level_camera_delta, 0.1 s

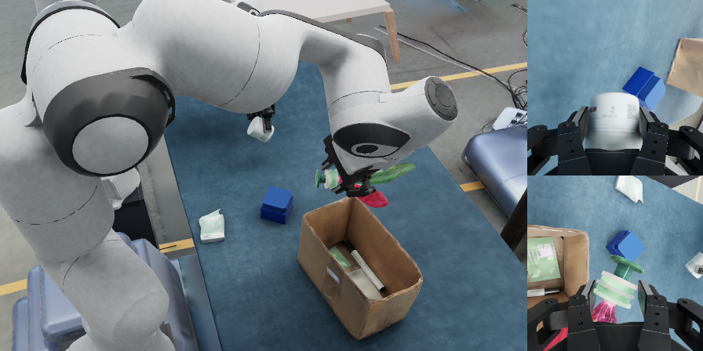R 142 717 668, -34 87 35, -41 -47 78, 41. L -1 849 963, 12 70 -70, 44 -67 -59, 48. Camera 965, 0 73 68, 100 0 0

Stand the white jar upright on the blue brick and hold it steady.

R480500521518482489461 L511492463492482521460
